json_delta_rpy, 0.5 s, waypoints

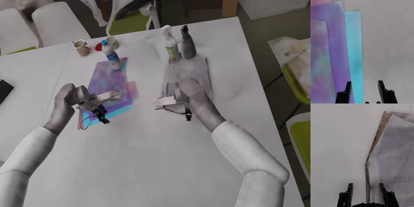R 562 -175 46, 21 5 -98, 98 -7 21, 53. L 583 249 37, 11 -1 -99, -94 -32 -10, 53. Camera 127 -216 853, 51 21 -83, 2 -97 -23

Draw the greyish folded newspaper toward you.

{"right": {"position": {"x": 7.7, "y": 7.4, "z": -0.7}, "rotation": {"roll": -2.3, "pitch": 0.3, "yaw": 1.4}, "grip": 0.74}, "left": {"position": {"x": 8.0, "y": 0.1, "z": 0.3}, "rotation": {"roll": 2.3, "pitch": 0.6, "yaw": -1.3}, "grip": 0.75}}
